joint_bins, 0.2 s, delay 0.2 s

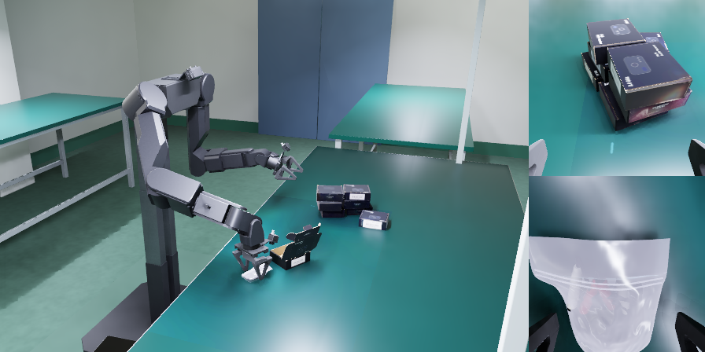R joints -42 38 42 -49 -25 54 58, 488 -387 21, 8 -4 -100, 85 -51 9, 82. L joints -4 -6 0 106 6 1 -32, 446 234 143, 94 0 -35, 0 -100 0, 99. Camera 998 -1660 851, -33 88 -34, 94 35 0

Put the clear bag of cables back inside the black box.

127 128 128 129 128 128 128 209 128 128 128 128 128 128 128 252
